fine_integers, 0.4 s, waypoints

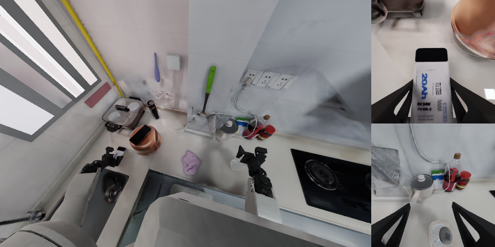R 447 -240 487, 93 1 -36, -1 -100 -3, 89. L 233 648 275, 63 3 -78, 3 -100 -2, 69. Base. Head 14 57. Camera 143 75 1102, 53 14 -84, 25 -97 0
44659,-23982,48713,-25751,361,-17578,8930,23315,64761,27549,-29379,-309,-10431,6949,0,0,0,2468,9986

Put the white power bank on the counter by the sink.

44659,-23978,48698,-25754,367,-17571,8930,25975,66240,22847,-29407,-236,-10547,2944,0,0,-10,2455,9981
